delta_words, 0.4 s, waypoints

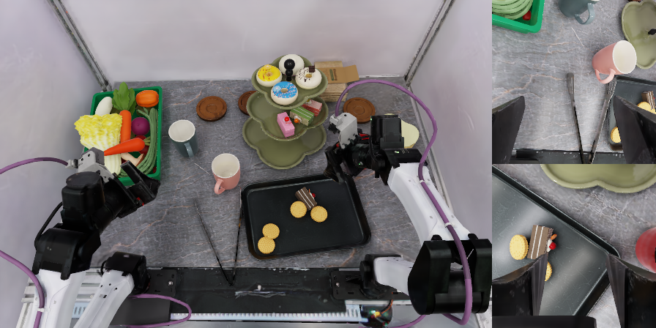R 205 791 455, -52 68 52, 73 3 68, 63. L -288 709 347, 9 55 83, 87 -45 20, 92. Camera 940, -4 86 50, 100 5 0

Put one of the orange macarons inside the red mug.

R left 30 down 38 near 84 tipnear 5 cw 6 tipright 6 open 1 L right 0 tipaway 0
